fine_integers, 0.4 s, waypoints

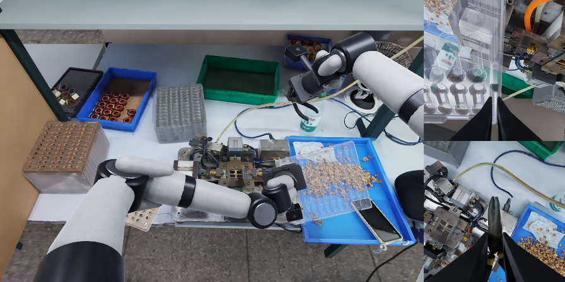R 584 -190 370, 44 25 -86, 49 -87 0, 15. L 430 -165 213, 72 -13 -68, -12 94 -32, 4. Camera 19 29 877, 62 1 -78, 1 -100 0
58379,-19019,36993,-28135,-7363,-7565,1501,43029,-16514,21279,-3052,23150,-3163,447

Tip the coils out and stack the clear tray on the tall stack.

58381,-19024,36989,-28141,-7364,-7562,0,43613,-22464,21425,-1717,22334,-3976,0
